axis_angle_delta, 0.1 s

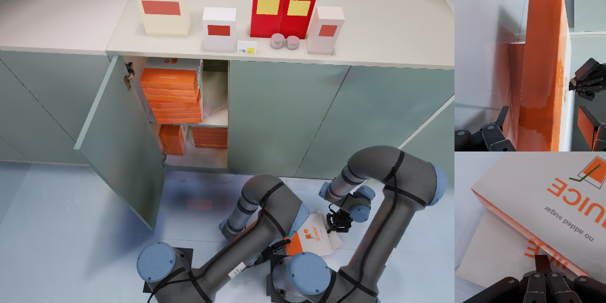R 277 -509 61, -38 32 -87, 64 77 0, 0. L 198 -278 61, 46 -84 -31, 15 -27 95, 70. Camera -111 7 1454, 51 3 -86, 7 -100 0

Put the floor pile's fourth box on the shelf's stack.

right position: -0.3 0.4 -0.2; rotation: 0.46 0.84 -0.28 0.3; gripper: 0.0
left position: 0.8 -1.3 0.2; rotation: -0.90 -0.44 0.01 0.5; gripper: 7.0
